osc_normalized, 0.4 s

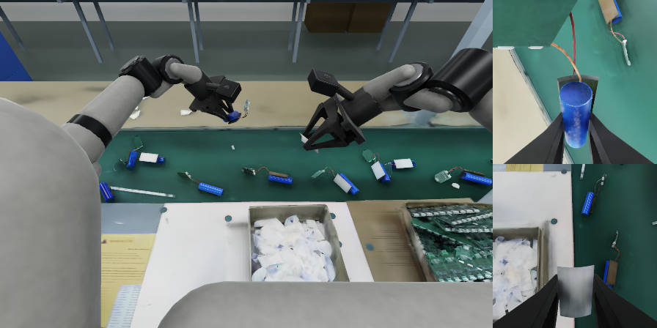R 440 -65 212, 2 70 -71, 100 -1 1, 28. L 608 107 156, 10 -56 -82, -77 48 -42, 19. Base. Camera 63 60 529, 70 0 -71, 0 -100 0

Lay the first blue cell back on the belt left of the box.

[-0.336, 0.048, -0.179, -0.193, 0.228, -0.099, 0.49, 0.024, 0.272, -0.192, 0.452, -0.076, -0.026, 1.00, 0.000, 0.000, 0.000]
